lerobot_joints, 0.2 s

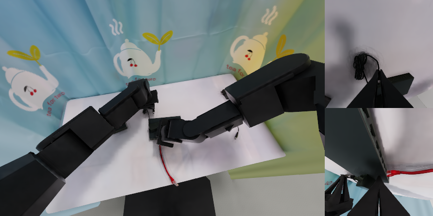R joints -61 13 125 -99 125 30 -36, 412 48 37, 25 38 -89, -96 19 -19, 0. L joints 32 -15 -50 77 55 44 -71, 554 83 33, 5 -25 -97, 10 -96 25, 5. Torso joints 40. Base. Camera 219 28 594, 51 1 -86, -1 -100 -2
{"right_j1.pos": -61.0, "right_j2.pos": 12.6, "right_j3.pos": 125.2, "right_j4.pos": -99.4, "right_j5.pos": 125.5, "right_j6.pos": 30.4, "right_j7.pos": -35.8, "right_grip.pos": 0, "left_j1.pos": 31.6, "left_j2.pos": -15.3, "left_j3.pos": -49.9, "left_j4.pos": 76.7, "left_j5.pos": 55.5, "left_j6.pos": 44.3, "left_j7.pos": -71.5, "left_grip.pos": 5, "t1.pos": 40.4, "forward.pos": 0.0, "left.pos": 0.0, "turn_left.pos": 0.0}

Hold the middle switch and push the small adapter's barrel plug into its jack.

{"right_j1.pos": -60.4, "right_j2.pos": 12.7, "right_j3.pos": 125.8, "right_j4.pos": -98.0, "right_j5.pos": 125.1, "right_j6.pos": 29.9, "right_j7.pos": -35.9, "right_grip.pos": 0, "left_j1.pos": 31.6, "left_j2.pos": -15.3, "left_j3.pos": -49.9, "left_j4.pos": 76.9, "left_j5.pos": 55.5, "left_j6.pos": 44.3, "left_j7.pos": -71.2, "left_grip.pos": 0, "t1.pos": 40.4, "forward.pos": 0.0, "left.pos": 0.0, "turn_left.pos": 0.0}
